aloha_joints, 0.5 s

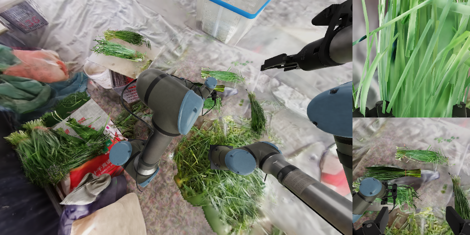R joints -72 -55 -112 -78 84 14, 376 -350 616, 47 2 -88, 4 -100 0, 88. L joints -125 -134 -97 -39 92 52, 454 -167 98, 0 1 -100, -100 -6 0, 66. Camera 51 9 946, 28 4 -96, 7 -100 -2
[-2.177, -2.345, -1.692, -0.682, 1.600, 0.904, 0.75, -1.257, -0.954, -1.948, -1.361, 1.460, 0.247, 1.00]

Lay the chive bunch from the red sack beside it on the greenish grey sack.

[-2.176, -2.379, -1.691, -0.648, 1.600, 0.904, 0.31, -1.257, -0.954, -1.948, -1.361, 1.460, 0.247, 1.00]
